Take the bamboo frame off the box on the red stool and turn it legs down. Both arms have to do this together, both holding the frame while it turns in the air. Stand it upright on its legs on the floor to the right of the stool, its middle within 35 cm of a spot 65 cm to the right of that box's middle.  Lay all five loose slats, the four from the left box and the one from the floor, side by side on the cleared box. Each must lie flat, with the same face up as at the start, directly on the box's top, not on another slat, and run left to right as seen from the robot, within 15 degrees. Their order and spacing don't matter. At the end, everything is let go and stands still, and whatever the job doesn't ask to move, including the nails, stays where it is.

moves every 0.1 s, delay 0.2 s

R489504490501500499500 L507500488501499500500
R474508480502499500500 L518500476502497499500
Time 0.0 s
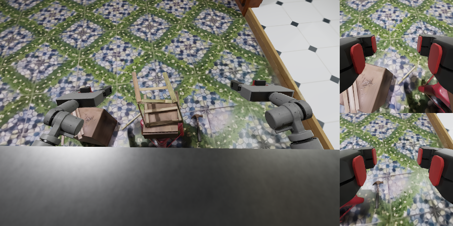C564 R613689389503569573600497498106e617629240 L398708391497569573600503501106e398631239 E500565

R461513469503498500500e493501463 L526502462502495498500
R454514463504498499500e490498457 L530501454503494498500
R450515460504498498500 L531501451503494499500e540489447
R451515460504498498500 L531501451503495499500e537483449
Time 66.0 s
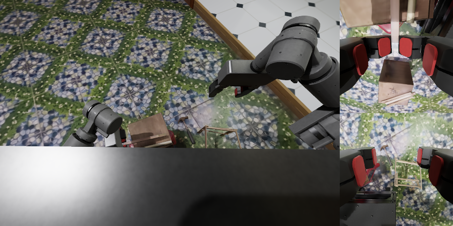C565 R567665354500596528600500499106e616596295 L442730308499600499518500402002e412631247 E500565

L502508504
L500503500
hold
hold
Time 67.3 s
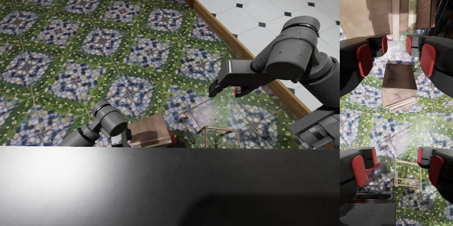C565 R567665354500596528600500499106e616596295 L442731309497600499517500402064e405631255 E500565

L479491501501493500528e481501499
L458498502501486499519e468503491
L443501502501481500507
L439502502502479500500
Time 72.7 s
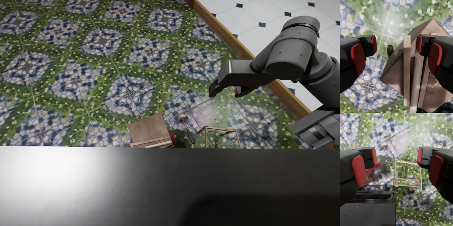C565 R567665354500596528600500499106e616596295 L298762280490599510571500571106e363622238 E500565

L498479501
L513477491
L528478482499501499500
L544485471497501498500
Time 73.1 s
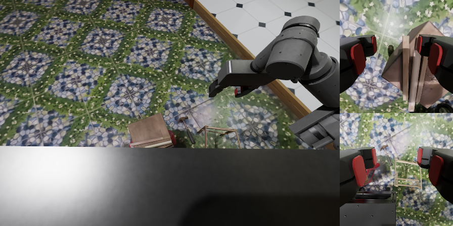C565 R567665354500596528600500499106e616596295 L297753280489599511571500570106e367623233 E500565

L549489467497501498500
L554494465498501498500
L555497464498501498500
L555499464498501498500
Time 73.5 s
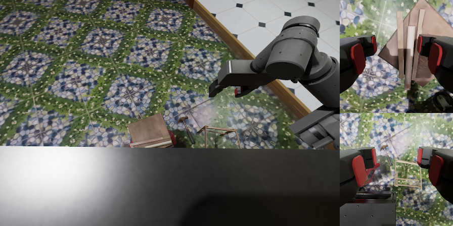C565 R567665354500596528600500499106e616596295 L317749268492599509572500569106e383627221 E500565

L554499465498501498500
L555499465497501498500
L555499466497502498500
L548506469e536485473
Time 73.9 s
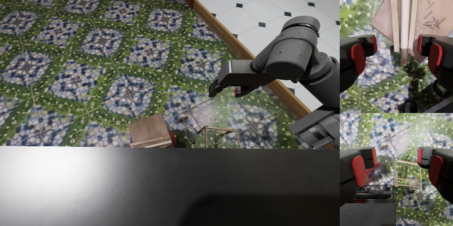C565 R567665354500596528600500499106e616596295 L340748254495600506573500568106e401626209 E500565

L542514472e530484474
L523516483
L507515494
L500513499
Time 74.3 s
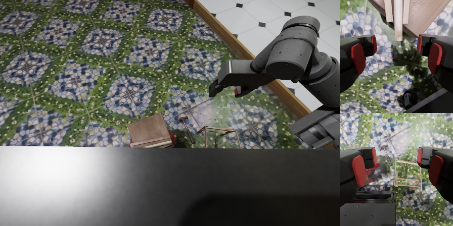C565 R567665354500596528600500499106e616596295 L357753242497600503574500567106e413622201 E500565

L499510501e487499492
L500505500e488498491
L499501498
hold
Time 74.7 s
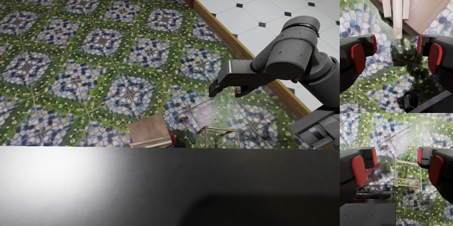C565 R567665354500596528600500499106e616596295 L356757244495600504575501566106e412621200 E500565

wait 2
L500504500500500500479
L500509501500500500479
L500510502500500500491
L499509503500500500475e486499494
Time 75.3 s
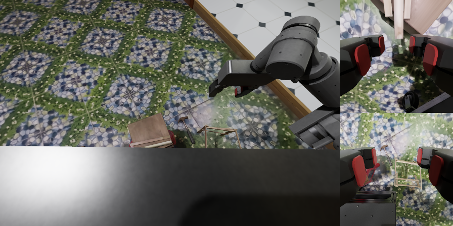C565 R567665354500596528600500499106e616596295 L356759243496600503574501567088e410621199 E500565

L500512501e483499493
L499516499500500500490
L500515500500500500489
L500512500500500500516
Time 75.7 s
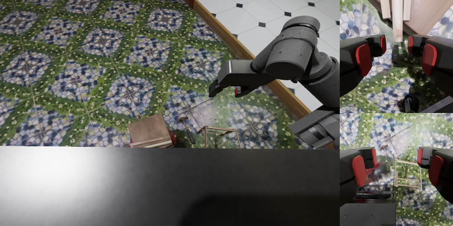C565 R567665354500596528600500499106e616596295 L355764243495600503575501567030e406622198 E500565

L499507501500500500493e489499496
L498504502e487498494
L499502499
L500501499500500500488
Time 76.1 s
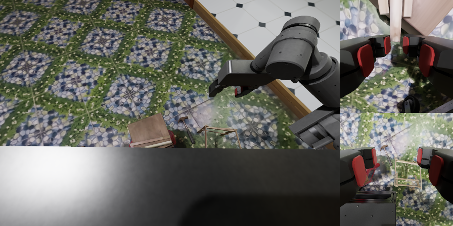C565 R567665354500596528600500499106e616596295 L356768245496600504575501567052e403622199 E500565

L500501501500500500476
L500501500500500500494
L500500500500500500484e492497494
Le490496492
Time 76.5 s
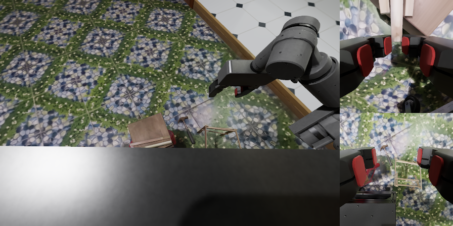C565 R567665354500596528600500499106e616596295 L356768244496600503574501567009e402622198 E500565

L500499499
L500498500
L500496500
L501495500
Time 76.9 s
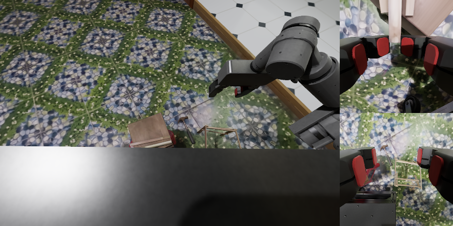C565 R567665354500596528600500499106e616596295 L355768244496600503575501567003e400621196 E500565

L501491500
L501487500e491492487
L501482500e490490484
L501479498
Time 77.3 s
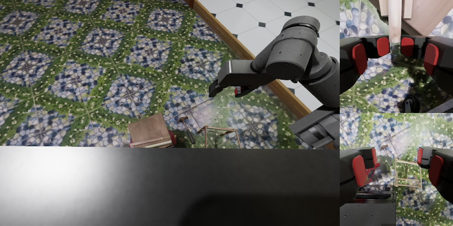C565 R567665354500596528600500499106e616596295 L355764244495600504574501567003e400620195 E500565

L501488498
L502497499
L502500500
L502500500
